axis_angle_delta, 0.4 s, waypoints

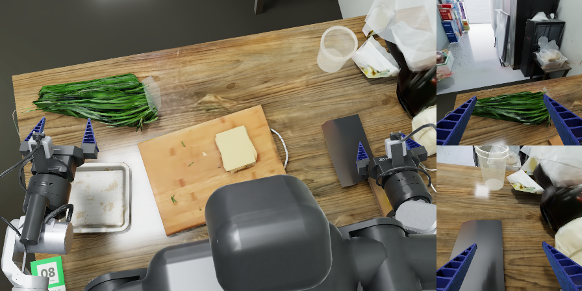R 276 -427 94, 84 -6 -54, 1 -99 12, 103. L 435 323 246, 93 -25 -26, -24 -97 4, 103. Camera 41 47 1444, 22 -4 -97, -20 -98 0

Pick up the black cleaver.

right position: -9.0 1.7 -3.0; rotation: 0.49 0.73 0.47 12.7
